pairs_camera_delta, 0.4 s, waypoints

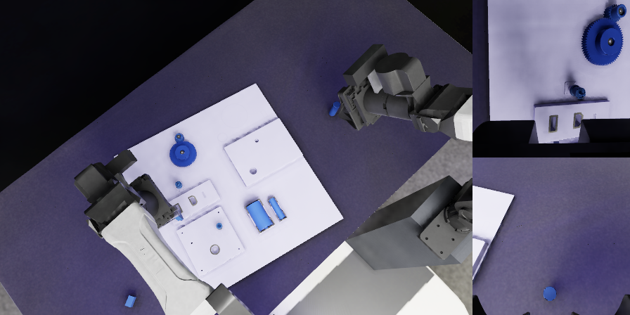R 254 -108 885, -49 -24 84, 70 -68 21, 44. L -129 120 825, 18 -5 98, 77 -61 -17, 7. Camera 880, 0 -30 -95

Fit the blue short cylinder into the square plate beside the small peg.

R: rotation rx=+0.0 ry=+0.0 rz=+0.1 grip=-1 | L: position x=-5 y=-14 z=+15 rotation rx=+4.3 ry=-2.0 rz=-0.9 grip=-7
